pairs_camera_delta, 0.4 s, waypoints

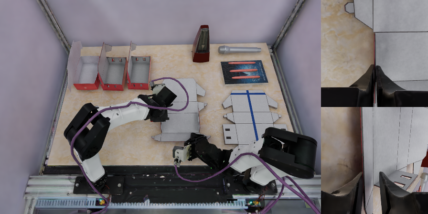R 140 136 993, -51 -32 80, -3 -92 -39, 23. L 1 48 1020, 10 0 99, 99 -4 -10, 2. Camera 969, -4 -49 -87

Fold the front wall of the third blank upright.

R: position x=+0 y=-1 z=-1 rotation rx=+0.1 ry=-0.1 rz=+0.1 grip=-23 | L: position x=-1 y=-1 z=+2 rotation rx=+0.7 ry=+0.3 rz=-0.4 grip=+22
